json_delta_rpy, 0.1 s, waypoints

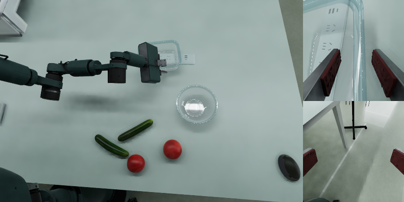R 319 -413 106, 78 1 -62, -1 -100 -2, 86. L 610 322 48, 61 2 -79, -34 -90 -29, 35. Camera 427 -43 762, 9 32 -94, 91 -42 -6

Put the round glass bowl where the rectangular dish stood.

{"right": {"position": {"x": -0.1, "y": -0.1, "z": -0.3}, "rotation": {"roll": -0.1, "pitch": -0.1, "yaw": 0.0}}, "left": {"position": {"x": -1.0, "y": -3.1, "z": 11.1}, "rotation": {"roll": 0.1, "pitch": 0.6, "yaw": 0.3}, "grip": 0.44}}
